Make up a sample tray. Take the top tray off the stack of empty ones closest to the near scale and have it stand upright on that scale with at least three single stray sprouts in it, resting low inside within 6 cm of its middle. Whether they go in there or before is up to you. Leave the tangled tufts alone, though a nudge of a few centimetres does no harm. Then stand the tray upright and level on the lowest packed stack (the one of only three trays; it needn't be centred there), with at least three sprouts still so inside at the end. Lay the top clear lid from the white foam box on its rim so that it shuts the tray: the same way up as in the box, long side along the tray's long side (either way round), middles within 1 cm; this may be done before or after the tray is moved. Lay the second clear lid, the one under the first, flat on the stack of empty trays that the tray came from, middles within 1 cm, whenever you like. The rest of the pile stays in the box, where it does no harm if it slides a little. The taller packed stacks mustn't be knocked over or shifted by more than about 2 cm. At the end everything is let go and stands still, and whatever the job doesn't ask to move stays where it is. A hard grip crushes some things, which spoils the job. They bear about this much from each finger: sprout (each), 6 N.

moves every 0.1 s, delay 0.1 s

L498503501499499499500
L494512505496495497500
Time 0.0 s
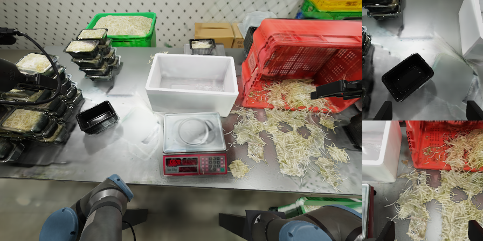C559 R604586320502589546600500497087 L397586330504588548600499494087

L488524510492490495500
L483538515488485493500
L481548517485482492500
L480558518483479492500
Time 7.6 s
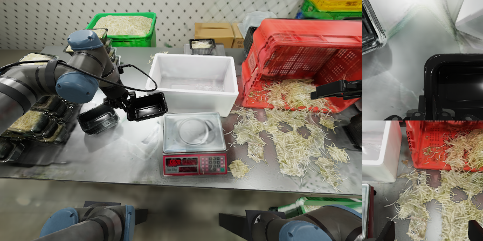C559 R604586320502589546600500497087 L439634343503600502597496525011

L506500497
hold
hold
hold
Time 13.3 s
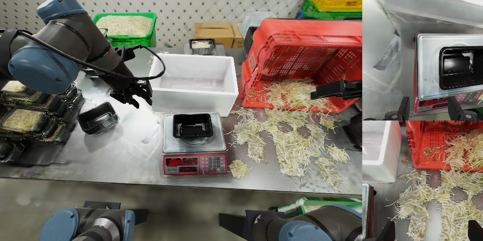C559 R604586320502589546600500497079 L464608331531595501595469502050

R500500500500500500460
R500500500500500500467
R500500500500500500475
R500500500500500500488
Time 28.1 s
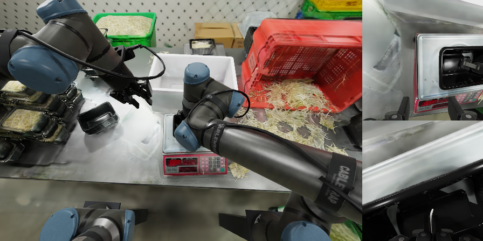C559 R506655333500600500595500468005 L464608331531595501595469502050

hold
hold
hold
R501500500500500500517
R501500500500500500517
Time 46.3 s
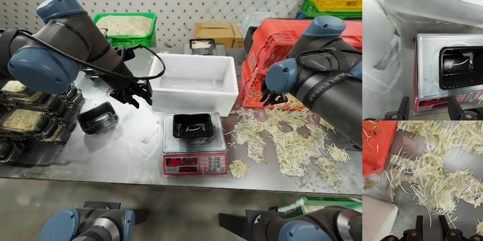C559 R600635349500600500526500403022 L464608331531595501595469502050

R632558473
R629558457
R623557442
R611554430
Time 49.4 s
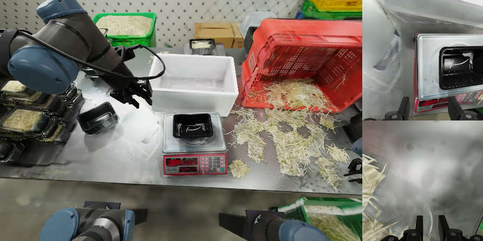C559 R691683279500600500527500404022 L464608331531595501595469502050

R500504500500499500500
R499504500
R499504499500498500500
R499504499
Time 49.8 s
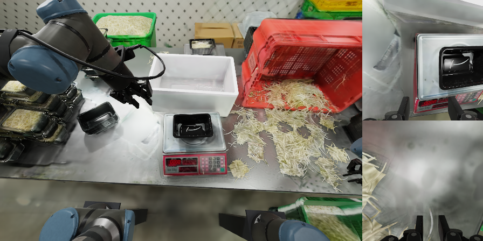C559 R691684279500600500529500404022 L464608331531595501595469502050

R500504500
R500504500
R500504500
R500504500
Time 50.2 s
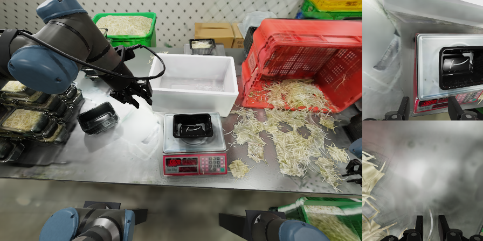C559 R691685279500600500529500404022 L464608331531595501595469502050

R500503500
R500502500
R499502500
R499502500
R500501500
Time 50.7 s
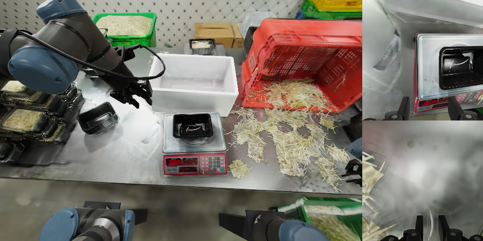C559 R691686279500600500529500404022 L464608331531595501595469502050

hold
R500500500500500500484
R500500499500500500484
R500500499500500500484
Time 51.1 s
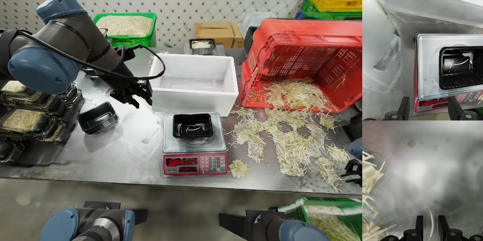C559 R691686279500600500529500404014 L464608331531595501595469502050

hold
hold
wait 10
R500491501
R500474501
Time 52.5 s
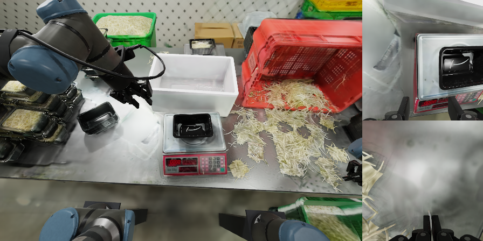C559 R691686279500600500529500404005 L464608331531595501595469502050

R500467501
R500477501
R500493500
hold
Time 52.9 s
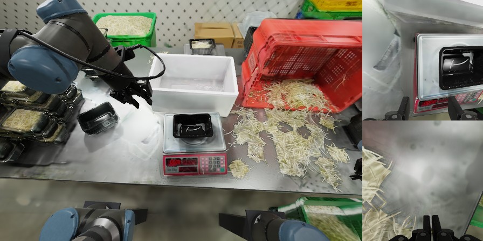C559 R691678279500600500529500404005 L464608331531595501595469502050

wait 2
R499499504
R494497514
R487494528
R478490543
R468486556
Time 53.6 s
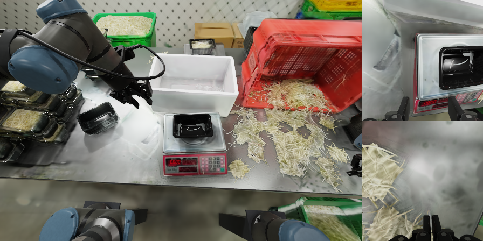C559 R688676285500600500529500404005 L464608331531595501595469502050

R457483566
R445480573
R433478576
R420475577
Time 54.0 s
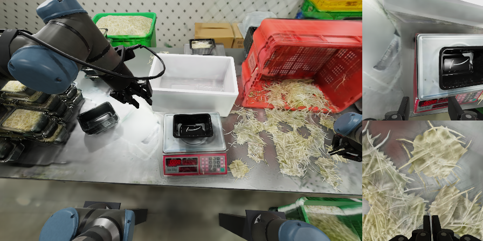C559 R669669311500600500529500404005 L464608331531595501595469502050

R407473574
R396472568500500499500
R386471559
R379470548
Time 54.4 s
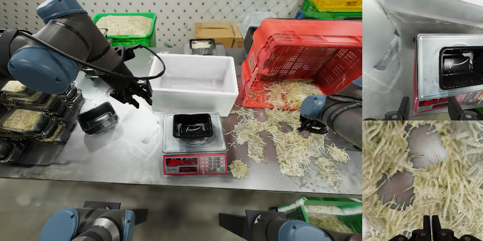C559 R633660336501600500529499404005 L464608331531595501595469502050

R374470535
R373470521
R374470508
R378471496
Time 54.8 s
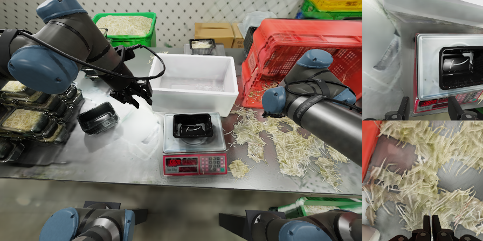C559 R593650346501600500529499404005 L464608331531595501595469502050

R385472486
R394474477
R406476471
R419479468500500501500
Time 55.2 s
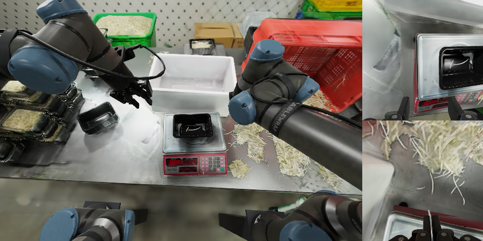C559 R553640340501600500529499404006 L464608331531595501595469502050

R433482469
R447485472
R462489477
R477493485
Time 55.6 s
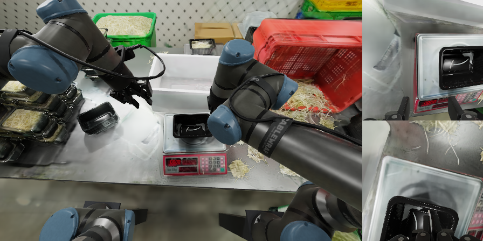C559 R530634330500600500529500404006 L464608331531595501595469502050

R490497493
R497499499
hold
hold
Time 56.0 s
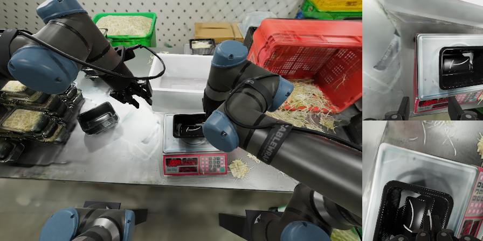C559 R525633327500600500529500404006 L464608331531595501595469502050

hold
R490515503
R469547508
R452578510
R456575506
R477542502
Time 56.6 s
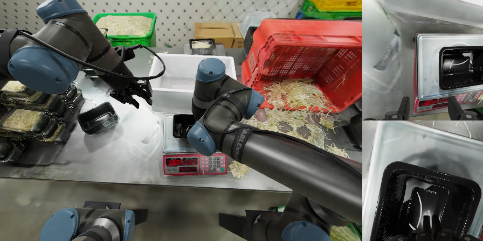C559 R514650330500600500529500404006 L464608331531595501595469502050

R494512500
hold
hold
hold
R500501500500500500516
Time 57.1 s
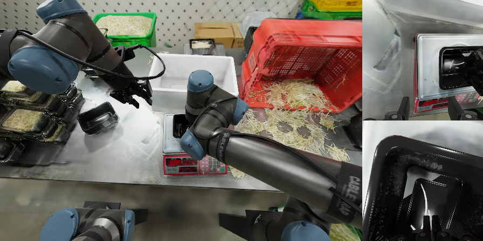C559 R511657330500600500529500404006 L464608331531595501595469502050

R500501500500500500516
R500501500500500500516
hold
hold
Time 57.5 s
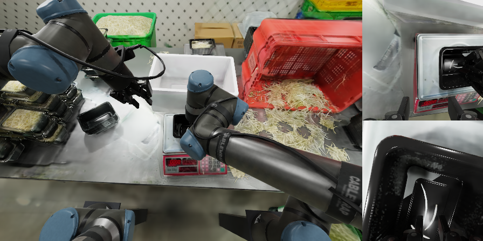C559 R511657330500600500529500404022 L464608331531595501595469502050

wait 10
R504496501500498500500
R515488503500495500500
R531476506500490500500
R544464508501485500500
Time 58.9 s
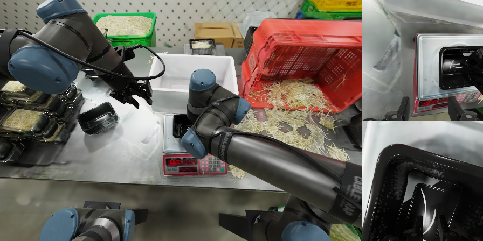C559 R514655331501600499533499406022 L464608331531595501595469502050

R554457507501482500500
R559455504500480500500
R560456500500481500500
R554461496500482500500
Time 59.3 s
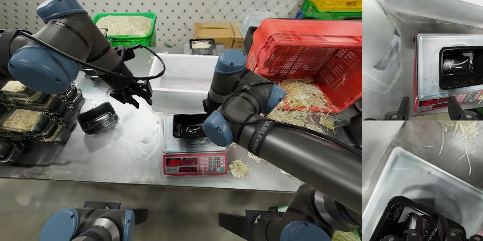C559 R533641333501600500553499415022 L464608331531595501595469502050

R544468495500486500500
R528479496500491500500
R513490498500496500500
R503496499
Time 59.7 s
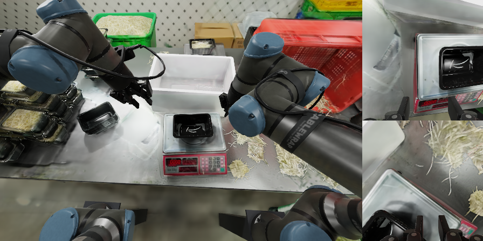C559 R548631331501600500566499425022 L464608331531595501595469502050

hold
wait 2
R501499500
R505499501500498500500
R512498503500495500500
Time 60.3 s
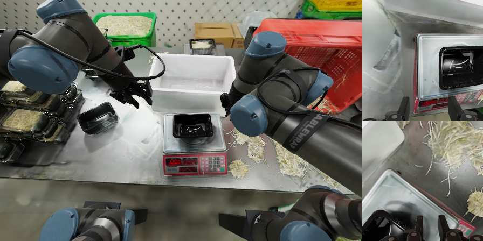C559 R549631331501600500567499426022 L464608331531595501595469502050

R520498504500492500500
R526497506500490500500
R531497506500488500500
R536497505500486500500
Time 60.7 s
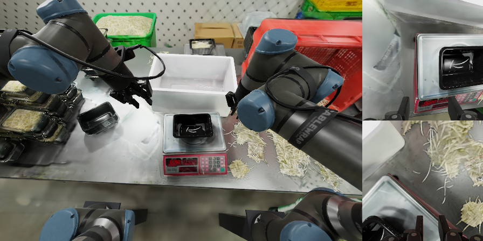C559 R556630333502600500574499433022 L464608331531595501595469502050

R540497504500484500500
R543497503500483500500
R545497502500483500500
R546497501500483500500
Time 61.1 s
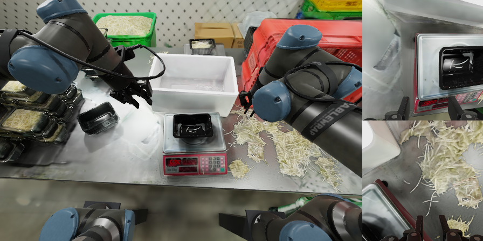C559 R570629335501600500586499449022 L464608331531595501595469502050

R546497499500482500500
R545497496499482500500
R543496495500483501500
R541497494500484501500
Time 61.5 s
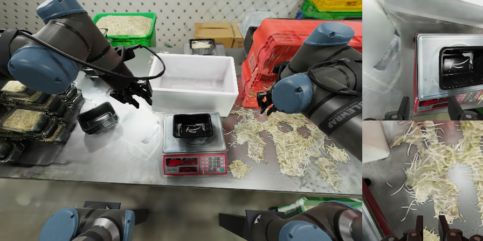C559 R586628334501600500595499469022 L464608331531595501595469502050

R537497494500485501500
R533498493499486500500
R529498492499488500500
R523498494500490500500
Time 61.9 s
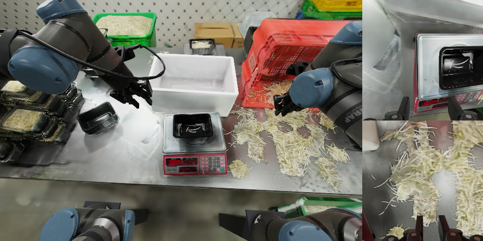C559 R600627332500600500599499487022 L464608331531595501595469502050

R517498495500493501500
R510499497500496500500
R505500498
hold
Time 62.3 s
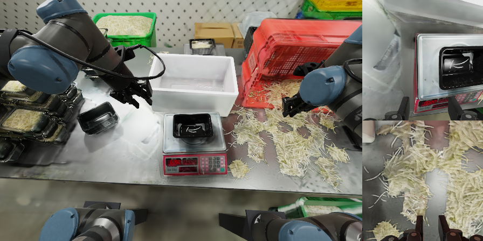C559 R606626330500600500600500495022 L464608331531595501595469502050

hold
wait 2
L503506502
L512522507
L525544512
